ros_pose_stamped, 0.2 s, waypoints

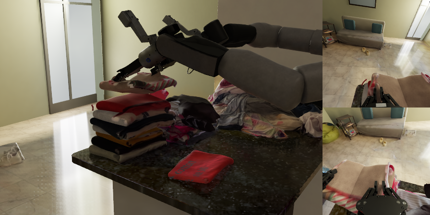R 687 -107 273, 84 -2 -54, -13 -98 -15, 13. L 764 61 267, 78 -37 -50, -36 -93 12, 10. Camera 372 1028 443, 24 -94 -26, -97 -25 0
right_pose: {position: {x: 0.6871, y: -0.1070, z: 0.2731}, orientation: {x: -0.874, y: 0.092, z: -0.476, w: 0.037}}
right_gripper: {position: 0.0125}
left_pose: {position: {x: 0.7642, y: 0.0606, z: 0.2670}, orientation: {x: 0.856, y: -0.129, z: 0.479, w: 0.144}}
left_gripper: {position: 0.0100}

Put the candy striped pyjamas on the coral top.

right_pose: {position: {x: 0.6885, y: -0.1071, z: 0.2864}, orientation: {x: -0.871, y: 0.093, z: -0.480, w: 0.038}}
right_gripper: {position: 0.0000}
left_pose: {position: {x: 0.7673, y: 0.0655, z: 0.2822}, orientation: {x: 0.852, y: -0.123, z: 0.489, w: 0.140}}
left_gripper: {position: 0.0000}
